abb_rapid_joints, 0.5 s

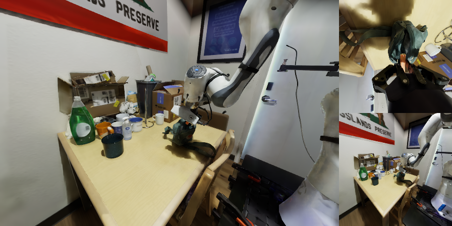R joints 15 5 -28 -143 -78 156 143, 507 -155 166, 31 -51 -80, 95 15 27, 20. Camera 190 409 422, 61 -72 -33, -75 -66 5
MoveAbsJ [15.0,5.3,-28.2,-142.9,-77.7,155.9,143.3], vmax, fine, tool0;
g_MoveTo 20.0;

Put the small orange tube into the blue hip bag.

MoveAbsJ [15.0,6.3,-28.0,-142.2,-77.8,156.1,143.8], vmax, fine, tool0;
g_MoveTo 0.0;
